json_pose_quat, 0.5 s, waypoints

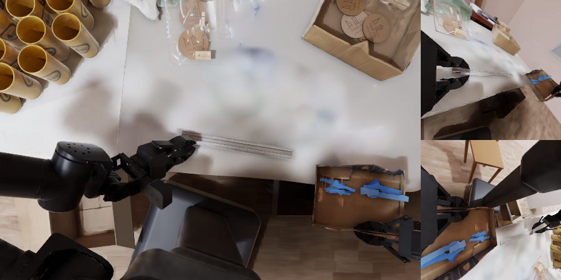R 209 -327 79, -22 55 -81, 97 18 -15, 3. L 271 148 30, 58 -58 -57, -78 -21 -58, 15. Camera 265 124 851, 5 -3 -100, 33 -94 4
{"right": {"position": [0.209, -0.327, 0.079], "rotation": [0.279, -0.626, -0.714, -0.139], "gripper": 0.003}, "left": {"position": [0.271, 0.148, 0.030], "rotation": [0.001, -0.624, 0.630, -0.463], "gripper": 0.015}}

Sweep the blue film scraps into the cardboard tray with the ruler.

{"right": {"position": [0.296, -0.317, 0.104], "rotation": [0.166, -0.646, -0.741, -0.074], "gripper": 0.000}, "left": {"position": [0.242, 0.149, 0.045], "rotation": [-0.002, -0.627, 0.630, -0.458], "gripper": 0.032}}
